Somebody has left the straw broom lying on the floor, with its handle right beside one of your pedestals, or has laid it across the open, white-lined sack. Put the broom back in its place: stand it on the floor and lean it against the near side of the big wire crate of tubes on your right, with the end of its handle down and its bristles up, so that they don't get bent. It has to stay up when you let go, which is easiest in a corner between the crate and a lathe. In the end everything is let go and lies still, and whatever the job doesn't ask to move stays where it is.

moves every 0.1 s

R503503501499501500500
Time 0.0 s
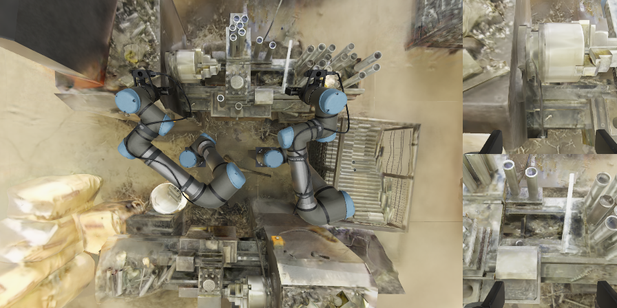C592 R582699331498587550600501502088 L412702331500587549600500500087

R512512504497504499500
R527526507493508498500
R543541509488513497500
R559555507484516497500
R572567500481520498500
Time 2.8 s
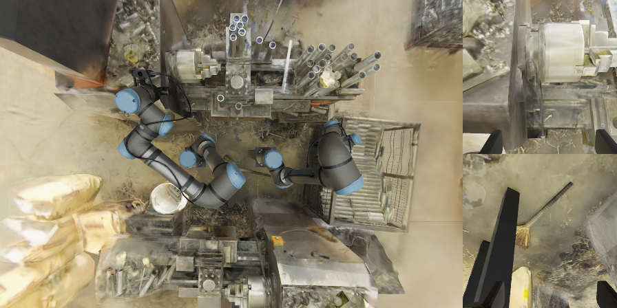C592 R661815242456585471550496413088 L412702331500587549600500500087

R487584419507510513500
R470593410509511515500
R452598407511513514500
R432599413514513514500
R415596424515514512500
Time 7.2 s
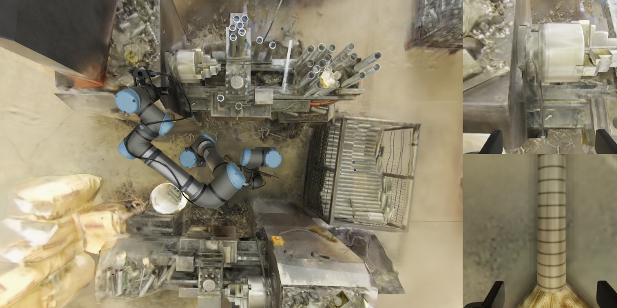C592 R532999181502600503478503403088 L412702331500587549600500500087

R497516500
R497515500502500498500
R497515500503500499500
R497516500503500498500
R498516500
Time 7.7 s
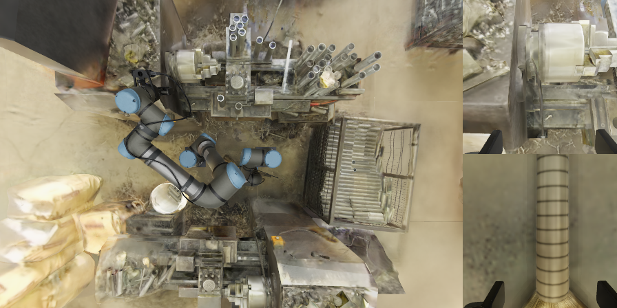C592 R531999180504600506478507403088 L412702331500587549600500500087

R498515499502500499500
R498513500
R498511500502500499500
R499510501
R500509501
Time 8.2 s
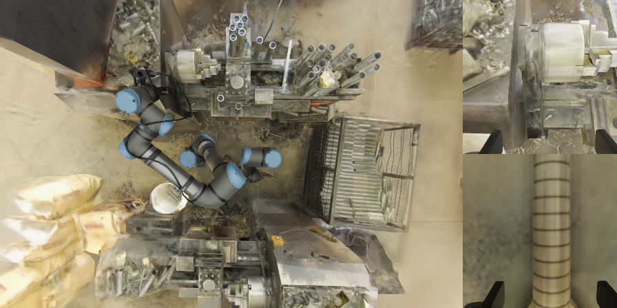C592 R530999180505599509478510403088 L412702331500587549600500500087

R500508501
R500508501
R500507501
R500507501
R500506501
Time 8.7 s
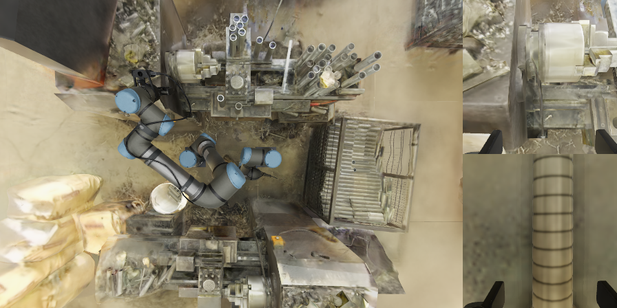C592 R530999180505599509478510403088 L412702331500587549600500500087

R500505501
R500504501
R500504501
R500504500
R500504501
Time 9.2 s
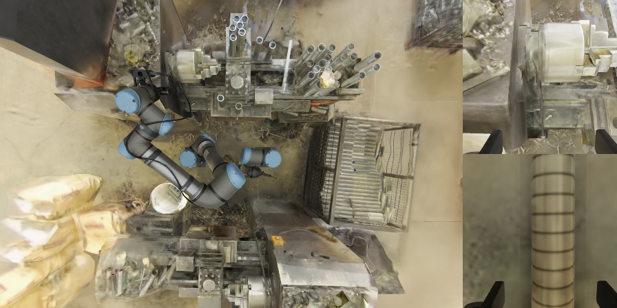C592 R530999180505599509478510403088 L412702331500587549600500500087

R500503501
R500503501501500499500
R500503501
R500503500
R500503501
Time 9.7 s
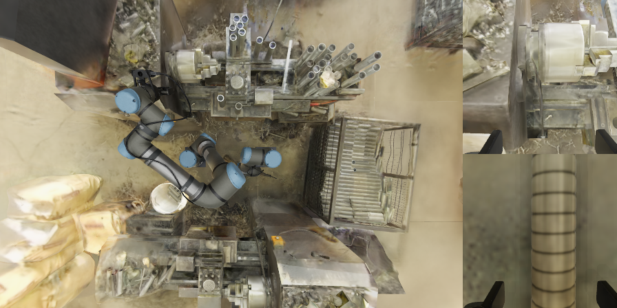C592 R530999181506599509478511403088 L412702331500587549600500500087

R500503500
R500503500
R500503500
R500503501
R500503501
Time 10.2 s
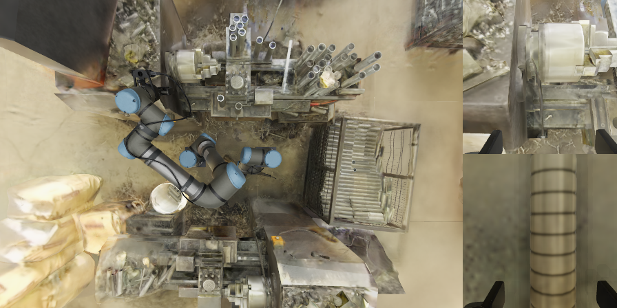C592 R530999180506599509478511403088 L412702331500587549600500500087

hold
hold
hold
hold
hold
